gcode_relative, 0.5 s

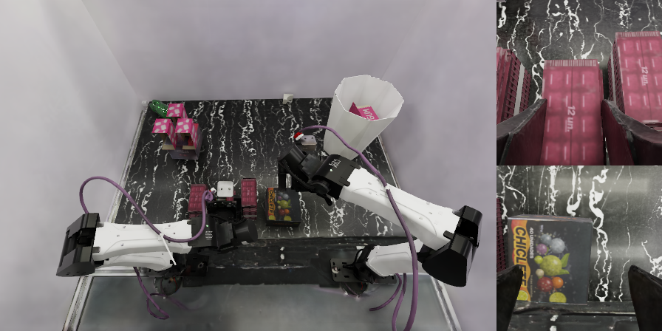R 237 -88 188, 61 2 -80, 5 -100 1, 92. L 182 142 148, 94 4 -35, 4 -100 -3, 49. Camera -103 45 850, 51 4 -86, 3 -100 -2

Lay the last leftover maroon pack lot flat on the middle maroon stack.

T1 G91 G1 X0.0 Y0.0 Z0.0 A0.0 B0.0 C0.0 S92.6
T2 G91 G1 X-4.8 Y-0.2 Z-13.5 A-0.4 B-0.2 C-0.5 S5.1
